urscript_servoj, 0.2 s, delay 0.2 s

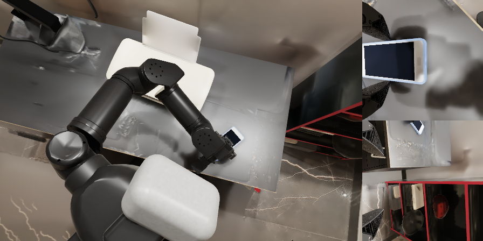R joints 32 -8 -59 -140 -1 43 78, 273 -443 208, 75 31 -59, 39 -92 2, 92. L joints 106 161 67 -101 -46 4 -67, 376 -35 8, 31 -4 -95, 13 99 0, 75. Camera 149 13 1102, 15 15 -98, 70 -72 0
servoj([0.5502, -0.1432, -1.0291, -2.4364, -0.0108, 0.7505, 1.3588]) # right
rq_move(0) # right
servoj([1.8587, 2.8082, 1.1778, -1.7615, -0.8083, 0.0678, -1.1708]) # left
rq_move(49) # left

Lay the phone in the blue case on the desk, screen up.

servoj([1.8706, 2.8090, 1.1865, -1.7479, -0.8108, 0.0540, -1.1700]) # left
rq_move(1) # left
